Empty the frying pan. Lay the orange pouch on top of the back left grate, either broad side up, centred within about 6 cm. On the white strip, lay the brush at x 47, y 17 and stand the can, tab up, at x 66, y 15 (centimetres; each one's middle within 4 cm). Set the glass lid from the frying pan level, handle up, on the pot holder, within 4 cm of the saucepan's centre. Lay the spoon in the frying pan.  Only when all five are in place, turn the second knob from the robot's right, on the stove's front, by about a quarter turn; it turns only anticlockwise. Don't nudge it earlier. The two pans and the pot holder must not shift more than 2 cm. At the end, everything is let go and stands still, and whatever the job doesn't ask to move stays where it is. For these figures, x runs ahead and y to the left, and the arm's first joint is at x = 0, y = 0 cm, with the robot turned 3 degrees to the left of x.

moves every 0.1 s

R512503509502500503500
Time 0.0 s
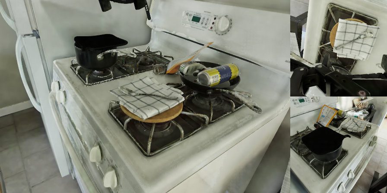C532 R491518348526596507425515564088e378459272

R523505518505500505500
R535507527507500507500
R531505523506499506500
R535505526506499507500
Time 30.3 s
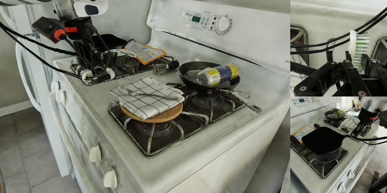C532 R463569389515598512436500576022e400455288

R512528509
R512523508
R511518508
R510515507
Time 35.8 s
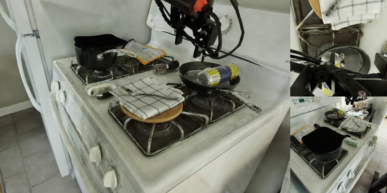C532 R532544376503596529445477580070e423461306

R536507509508499508500
R538508509508499507500
R540508511509499508500
R542507512511499508500
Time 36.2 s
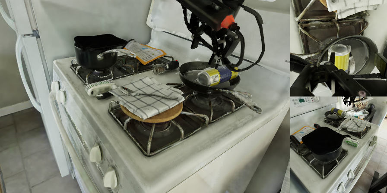C532 R543547376496593536449467580070e433467312

R537506510509499507500
R534506510508498506500
R529504512508498505500
R525501514508498504500
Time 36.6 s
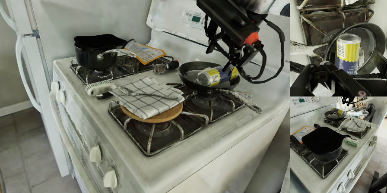C532 R553551375491590542454459579070e444475315

R522499513507497504500
R518498512506497503500
R515497512506497502500
R512497511506497502500
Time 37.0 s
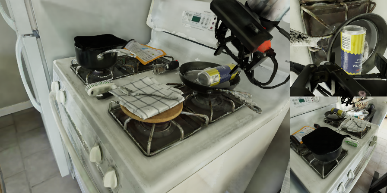C532 R559552376489589545455455578070e450481316

R510496511506497502500
R510496510505497502500
R510496510505498502500
R507496510505498501500
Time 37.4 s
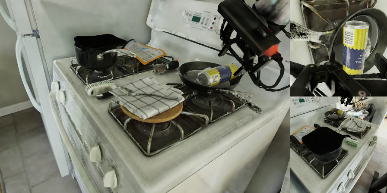C532 R562553376488588547456453577070e454484316

R504495511504498501500
R500494511504497501500
R499493511504497501500
R498493510504498501500
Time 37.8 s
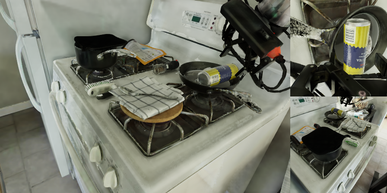C532 R563553377487587547456452576070e455486316

R498493509503498501500
R498494507503498500500
R499496504
R500499502
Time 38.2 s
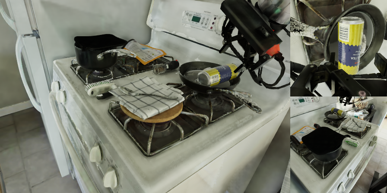C532 R562551379486586550456450574070e456486316

hold
hold
hold
hold
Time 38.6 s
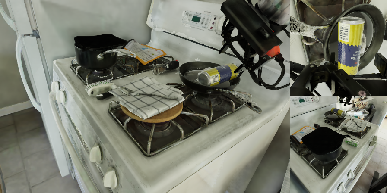C532 R562552379486585550455449574070e456487316

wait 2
R501512508
R501523516
R502530521
R503532523
R503529521
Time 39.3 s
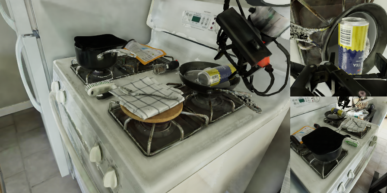C532 R562560383484585550455449573070e457489318

R503523518
R504515513
R503511510
R503509508
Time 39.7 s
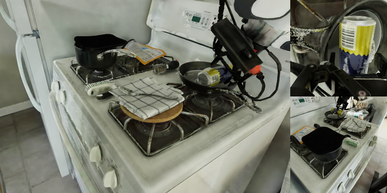C532 R561565386484585550455449573070e458492320

R502509508
R502510509
R501510509
R501511509
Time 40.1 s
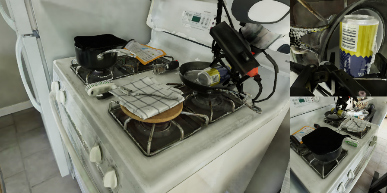C532 R561567388484585550455449573070e458493320

R501510508
R501507506
R501505504
R501503503
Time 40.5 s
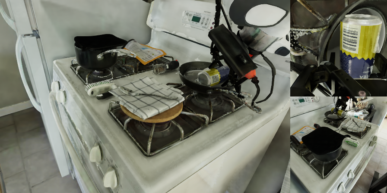C532 R561568389484585550455449573070e459493321

R501502503
R501502503
R500502503
R498502502
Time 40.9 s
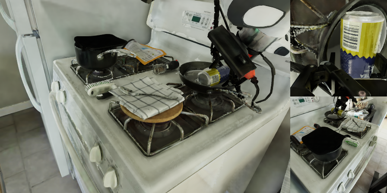C532 R562569390486586550455450574070e458493321

R498500500
R498499499
R498497498
R498496498
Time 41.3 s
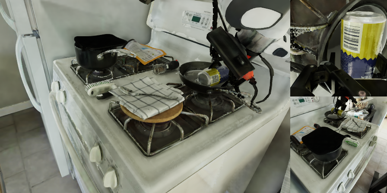C532 R562570390486586550455450574070e458493321

R498497499
R499498499
hold
hold
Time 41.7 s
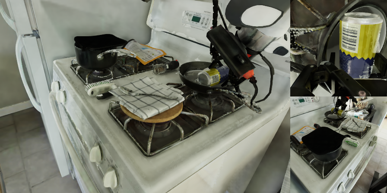C532 R562569390486585550455450574070e458492321

hold
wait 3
R501500500499500500460
R501500500499500500460
R501500500499500500460
